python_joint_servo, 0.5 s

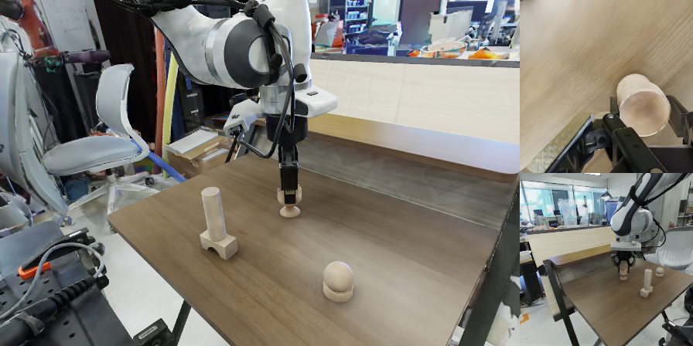R joints 3 50 -3 -91 3 142 42, 691 -4 50, 0 0 -100, 70 71 0, 48. Camera 309 -370 355, 58 69 -44, 74 -67 -7
arm.servo_j([0.045, 0.867, -0.061, -1.588, 0.059, 2.472, 0.735])
arm.gripper.move(0.048)

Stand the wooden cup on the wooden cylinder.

arm.servo_j([0.065, 0.560, -0.071, -1.890, 0.045, 2.469, 0.744])
arm.gripper.move(0.008)
